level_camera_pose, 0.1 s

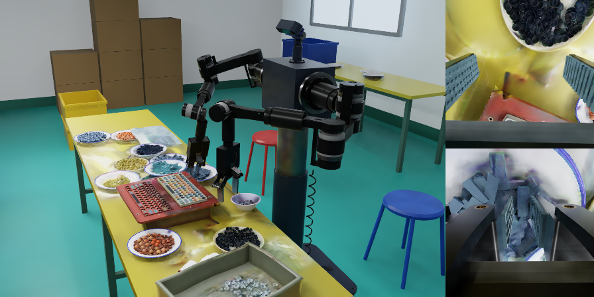R -140 854 1995, -16 94 31, -92 -3 -38, 18. L 20 746 1511, 0 100 -1, -59 0 -81, 83. Camera 899, 0 34 94, 100 0 0
R465714749484594531408497462018 L505686628500600499441500419083

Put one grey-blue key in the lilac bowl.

R465714749484594531408497461018 L505686628500600500441500419084
